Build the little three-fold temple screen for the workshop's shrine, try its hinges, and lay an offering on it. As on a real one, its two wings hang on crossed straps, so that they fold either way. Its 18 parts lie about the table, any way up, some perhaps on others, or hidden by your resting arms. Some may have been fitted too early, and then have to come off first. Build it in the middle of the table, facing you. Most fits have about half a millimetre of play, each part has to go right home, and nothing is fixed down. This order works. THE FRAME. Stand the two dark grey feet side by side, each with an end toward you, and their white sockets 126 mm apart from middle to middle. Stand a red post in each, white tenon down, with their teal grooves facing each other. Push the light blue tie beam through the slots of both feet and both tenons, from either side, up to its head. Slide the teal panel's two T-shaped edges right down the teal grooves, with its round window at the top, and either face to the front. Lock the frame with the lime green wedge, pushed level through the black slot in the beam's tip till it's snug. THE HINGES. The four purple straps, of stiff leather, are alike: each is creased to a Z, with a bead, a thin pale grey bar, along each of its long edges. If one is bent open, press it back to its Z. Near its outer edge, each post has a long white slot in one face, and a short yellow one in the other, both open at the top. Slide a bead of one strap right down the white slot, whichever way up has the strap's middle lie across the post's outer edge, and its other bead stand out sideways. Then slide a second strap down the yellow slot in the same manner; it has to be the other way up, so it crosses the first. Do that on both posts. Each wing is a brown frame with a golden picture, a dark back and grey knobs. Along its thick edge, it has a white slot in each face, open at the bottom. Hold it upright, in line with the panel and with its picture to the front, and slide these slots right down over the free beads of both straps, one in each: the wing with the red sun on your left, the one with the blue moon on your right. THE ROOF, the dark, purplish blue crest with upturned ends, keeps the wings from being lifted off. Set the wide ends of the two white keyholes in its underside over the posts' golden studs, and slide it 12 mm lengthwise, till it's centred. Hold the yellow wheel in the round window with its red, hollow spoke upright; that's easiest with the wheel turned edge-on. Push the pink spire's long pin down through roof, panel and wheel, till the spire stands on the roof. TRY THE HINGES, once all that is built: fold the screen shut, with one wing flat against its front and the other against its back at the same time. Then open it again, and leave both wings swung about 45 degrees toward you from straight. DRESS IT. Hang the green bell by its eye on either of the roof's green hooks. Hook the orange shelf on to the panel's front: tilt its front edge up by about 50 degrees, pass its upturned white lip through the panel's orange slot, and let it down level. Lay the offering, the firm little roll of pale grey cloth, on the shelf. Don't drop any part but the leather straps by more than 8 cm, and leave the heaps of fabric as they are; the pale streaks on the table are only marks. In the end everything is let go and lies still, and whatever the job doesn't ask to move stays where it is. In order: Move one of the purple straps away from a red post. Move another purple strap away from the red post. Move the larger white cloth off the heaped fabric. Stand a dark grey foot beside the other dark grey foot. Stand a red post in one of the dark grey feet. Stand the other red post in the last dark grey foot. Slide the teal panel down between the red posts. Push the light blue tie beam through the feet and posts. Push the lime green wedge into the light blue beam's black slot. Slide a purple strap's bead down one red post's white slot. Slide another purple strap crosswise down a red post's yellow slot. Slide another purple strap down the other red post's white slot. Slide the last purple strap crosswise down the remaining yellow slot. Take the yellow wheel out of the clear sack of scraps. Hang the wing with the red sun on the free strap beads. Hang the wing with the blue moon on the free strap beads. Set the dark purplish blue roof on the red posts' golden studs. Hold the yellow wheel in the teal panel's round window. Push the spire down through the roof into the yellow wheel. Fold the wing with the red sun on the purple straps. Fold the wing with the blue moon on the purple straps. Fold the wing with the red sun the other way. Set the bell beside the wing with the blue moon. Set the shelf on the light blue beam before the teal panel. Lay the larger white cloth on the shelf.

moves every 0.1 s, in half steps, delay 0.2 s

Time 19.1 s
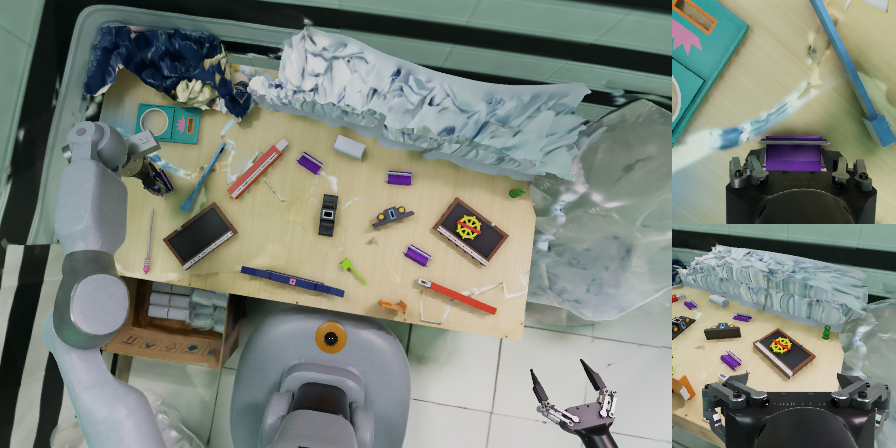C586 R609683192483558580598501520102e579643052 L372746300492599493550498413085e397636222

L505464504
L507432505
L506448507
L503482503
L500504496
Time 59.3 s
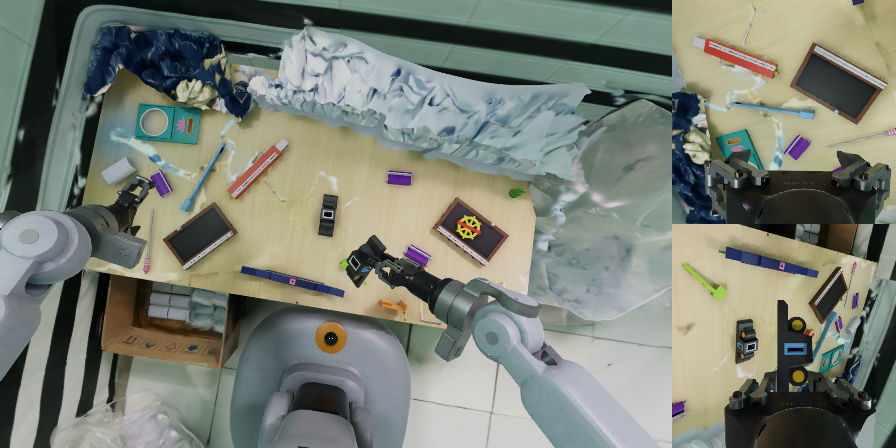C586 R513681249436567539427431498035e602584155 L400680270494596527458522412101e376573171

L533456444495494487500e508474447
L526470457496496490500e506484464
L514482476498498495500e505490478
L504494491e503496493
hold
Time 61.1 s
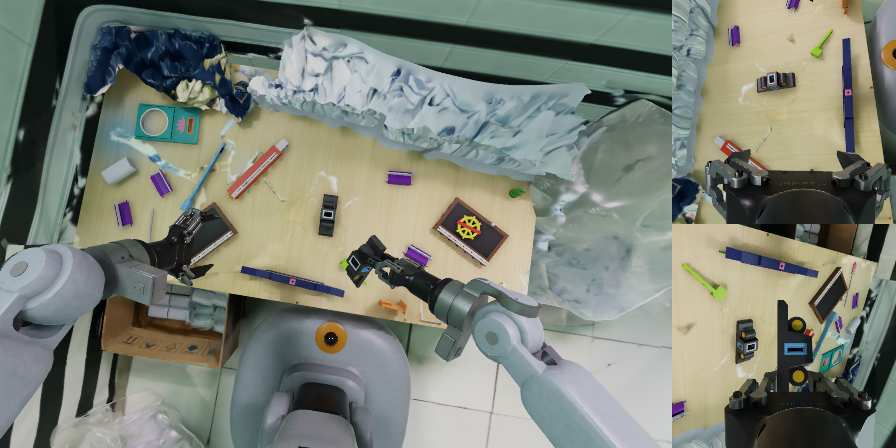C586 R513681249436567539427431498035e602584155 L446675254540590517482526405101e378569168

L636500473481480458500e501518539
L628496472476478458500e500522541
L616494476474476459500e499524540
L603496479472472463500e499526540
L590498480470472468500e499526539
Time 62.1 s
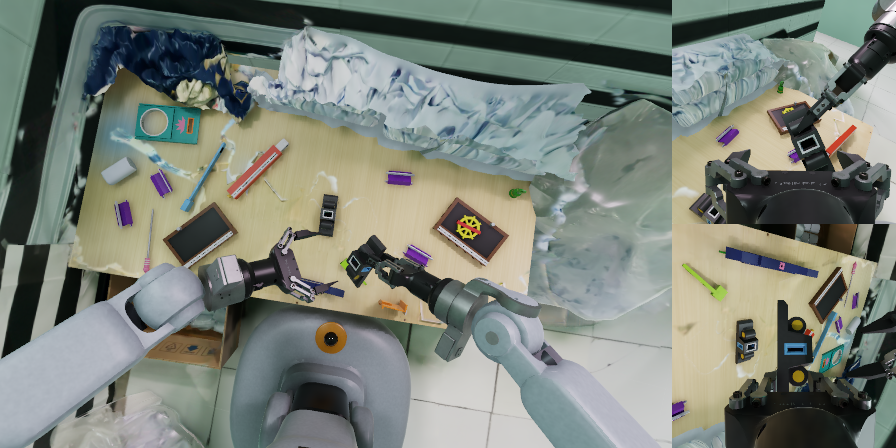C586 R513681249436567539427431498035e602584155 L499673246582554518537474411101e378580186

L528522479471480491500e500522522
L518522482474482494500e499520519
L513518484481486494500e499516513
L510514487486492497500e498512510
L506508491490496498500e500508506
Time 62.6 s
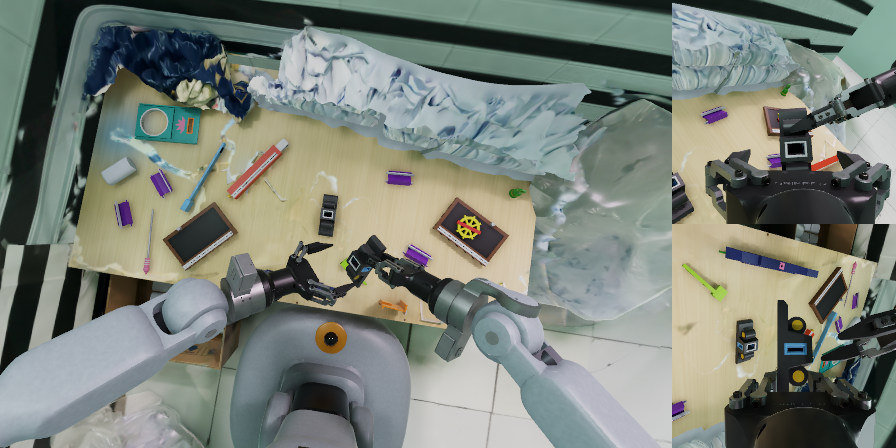C586 R513681249436567539427431498035e602584155 L505678243583552521549450429101e378585191

L503500497e499502502
hold
hold
hold
hold
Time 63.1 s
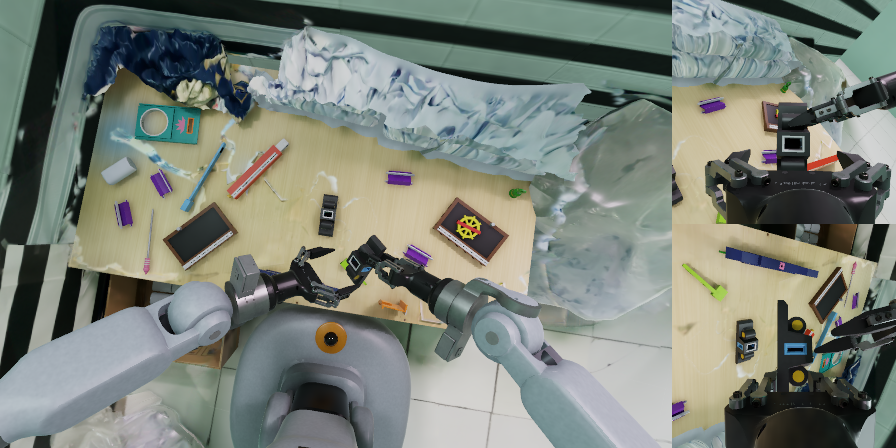C586 R513681249436567539427431498035e602584155 L506679242583552520550447432101e379586193

L507504503502500501461
L513506505502498501461
L509506504500500500471
L504502502500500500490
L509506506
L516510504
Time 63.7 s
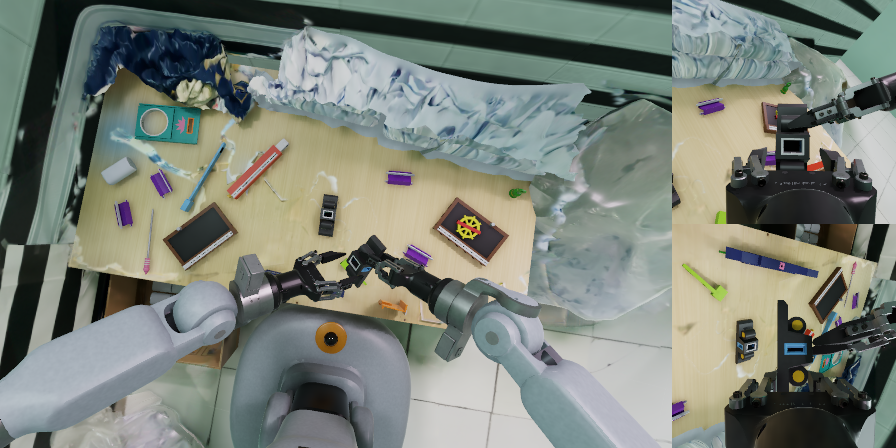C586 R513681249436567539427431498035e602584155 L507680243583552521551447432063e381586195

L516512504
L509506504
L507504503
L509506504
L509506504
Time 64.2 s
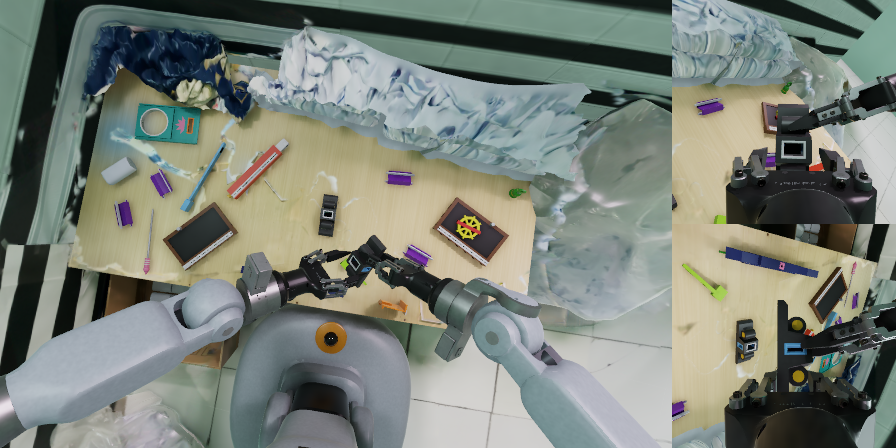C586 R513681249436567539427431498035e602584155 L510682244583552521551447432063e383586198

L507506503
L507506503
L507506503
L506504502
L503500503500500500460
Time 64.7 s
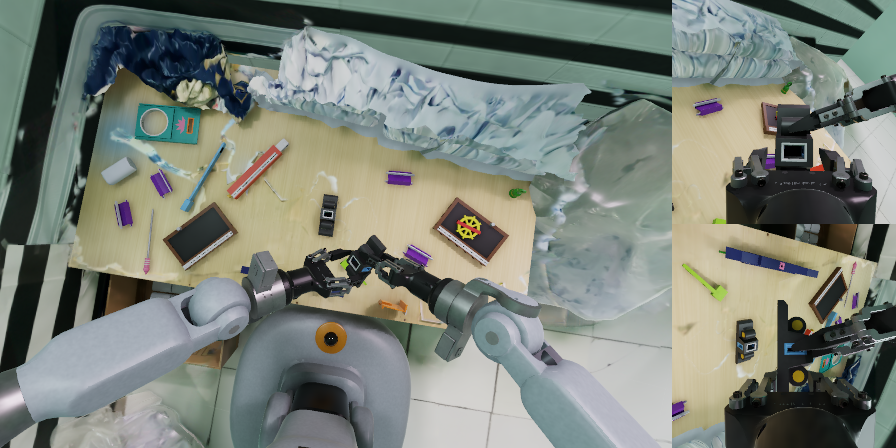C586 R513681249436567539427431498035e602584155 L512683244583552521551447432063e385587199

L501500503500500500460
L502500501502500501460
L500500500500500500460
L500500500500500500460
L500500500500500500460
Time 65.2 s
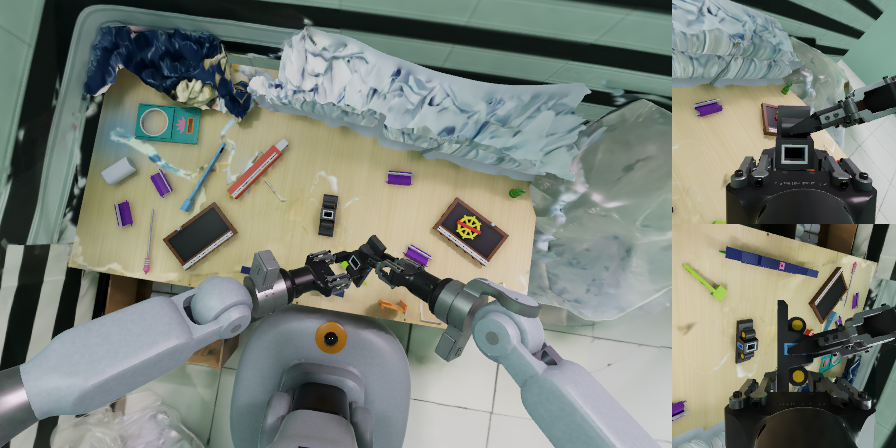C586 R513681249436567539427431498035e602584155 L513683244583552521551447432042e386587200

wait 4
R500500500500500500515
R500500500500500500515
R503498499500500500513
R505500498
R520486489
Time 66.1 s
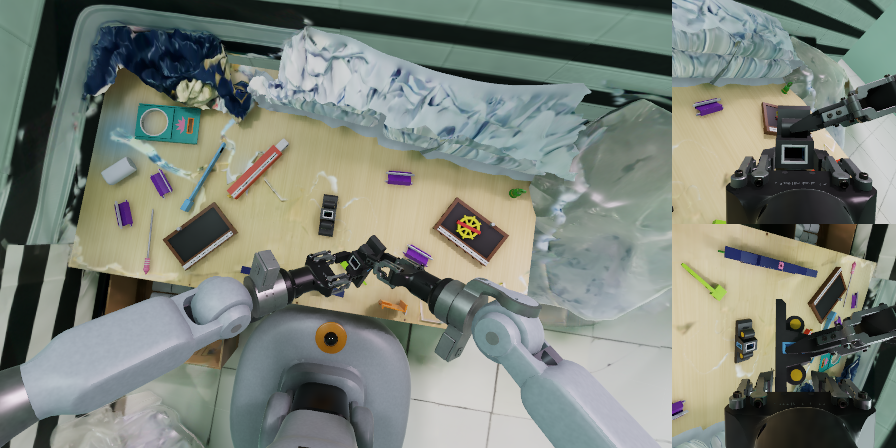C586 R513681249436566539428431498048e603584153 L513684244583552521551447432042e386587200

R534472479
R541462480
R541462480
R526480489
R512496498
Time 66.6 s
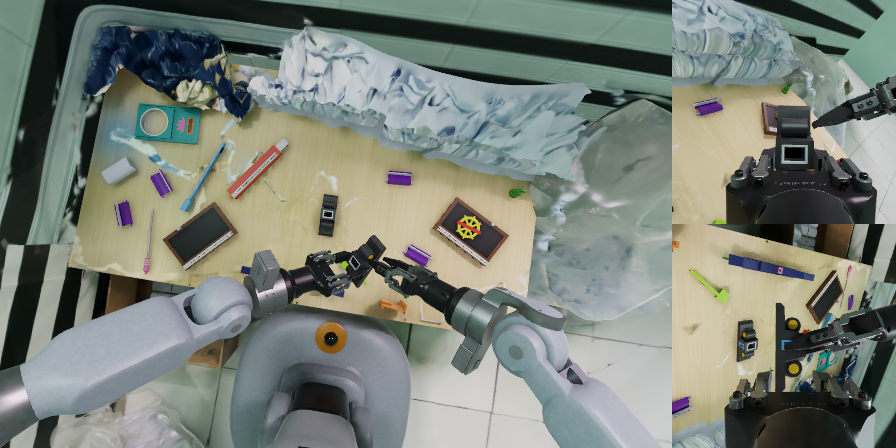C586 R519674245436566538428431498048e606584146 L513684244583552521551447432042e386587200

R503504497
R503504497
R503504499
R503504499
hold
hold
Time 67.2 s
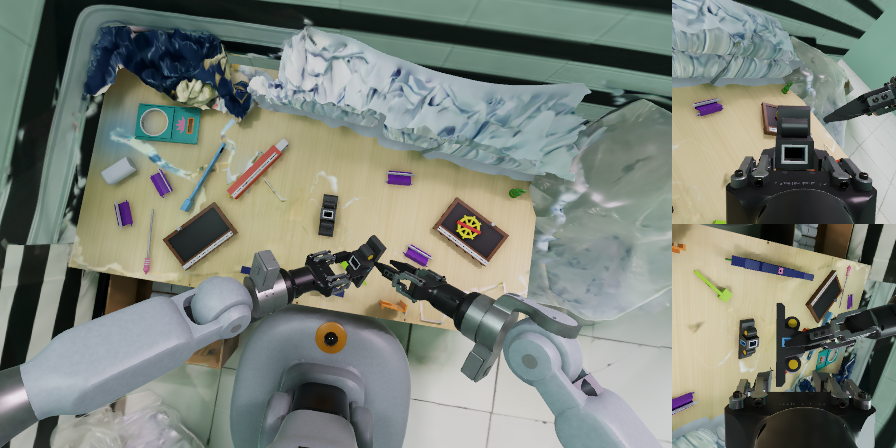C586 R521673244436566539427431498048e607584142 L513683244583552521551447432042e386588201

L497508507501498503490e501504503
L490526530499492508490e504512512
L478550558496486516490e505524524
L464572583493478523490e509536532
L450586596492472529490e510548539
L436598599490470535490e511556541
L422604596487470538490e513564542
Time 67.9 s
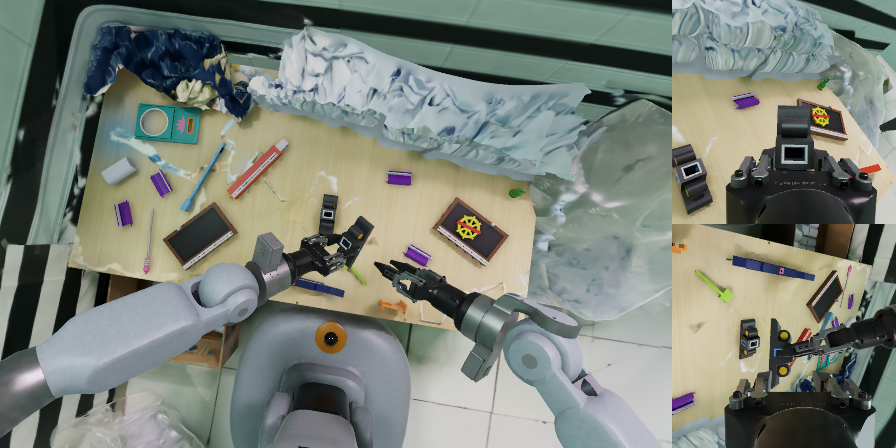C586 R521673244436566539427431498048e607584142 L505698260568567531569456443042e387594206

L411604587485470537490e514572540
L403602573485470537490e511574537
L399598556484472539490e512576533
L402588538483474536490e511574526
L410574526483478530490e509566521
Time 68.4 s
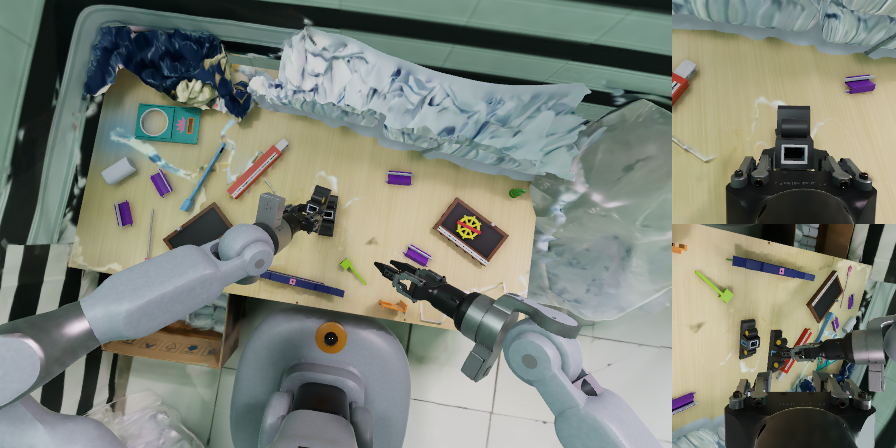C586 R521673244436566539427431498048e607584142 L479726280529590533593481470042e390610215

L423560514486484524490e507556514
L439544507490488520490e505542509
L467526502493494512490e504526506
L489510500496498505490e503512503
hold
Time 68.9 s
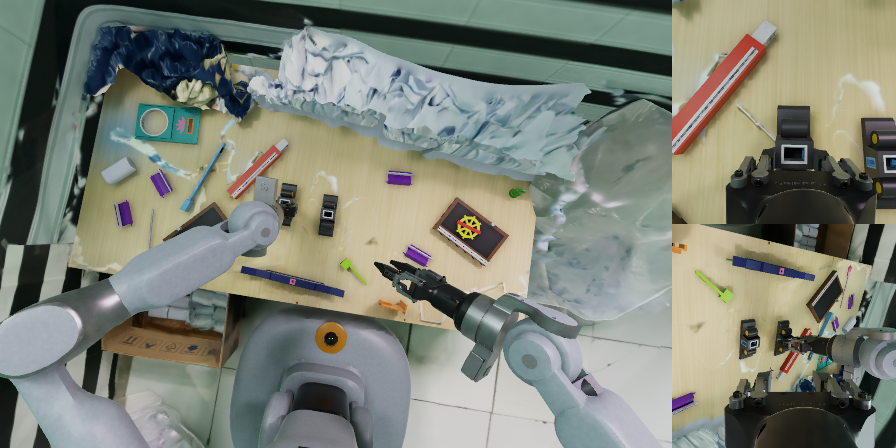C586 R521673244436566539427431498048e607584142 L461739284505597525599499484042e392623219

hold
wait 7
L500506500
L500510500
L500508500
L499508502
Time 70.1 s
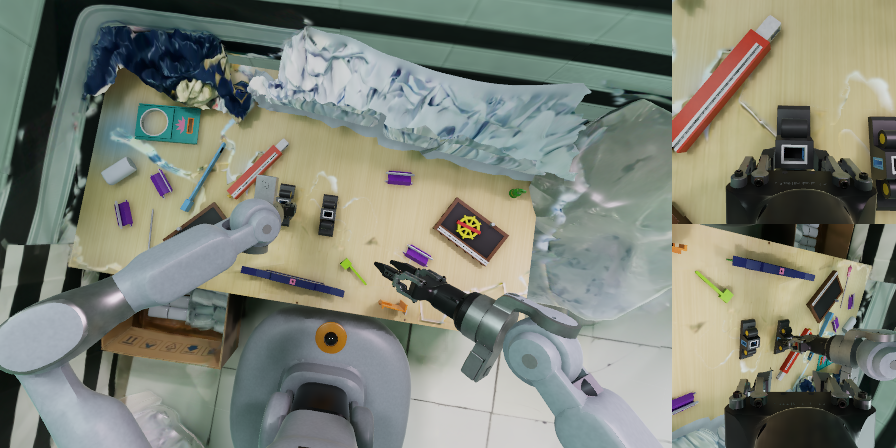C586 R521673244436566539427431498048e607584142 L461740283505597525599499484042e392625219

L499510502
L500510500
L499508502
L499506502
L497506501
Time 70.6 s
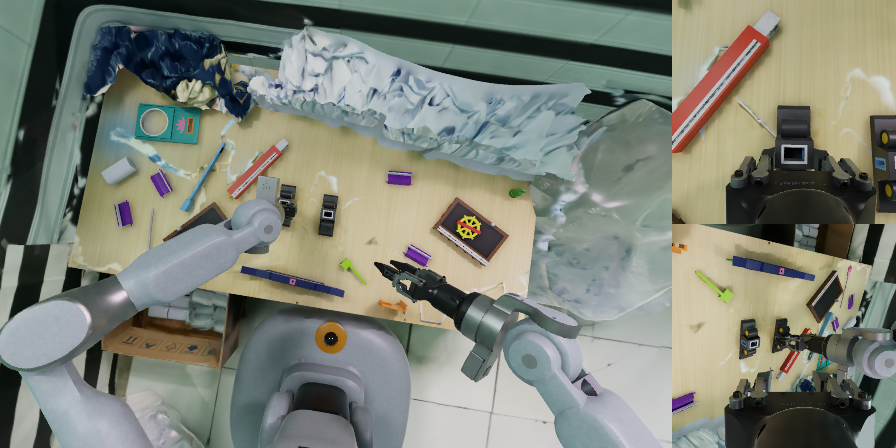C586 R521673244436566539427431498048e607584142 L462742283505597525599499484042e393626220

L498506499
L498504499
hold
hold
hold
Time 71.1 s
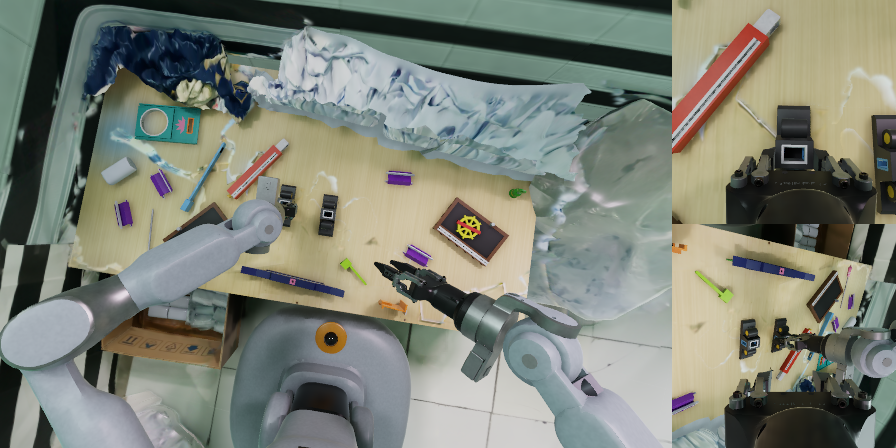C586 R521673244436566539427431498048e607584142 L461743284505597525599499485042e393626220

L500500500500500500521
L500498500500500500521
L500498500500500500518
L501496498500500500506
L498466488
L496434483
L501450492
